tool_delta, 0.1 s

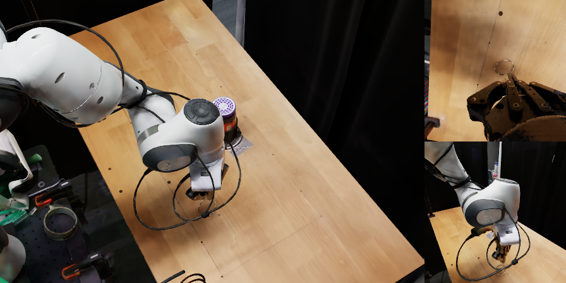R -19 1086 581, 3 100 0, 68 -2 73, 0. Camera 1157, -1 83 56, 100 1 0

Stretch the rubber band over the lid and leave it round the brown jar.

R504495508502503503501
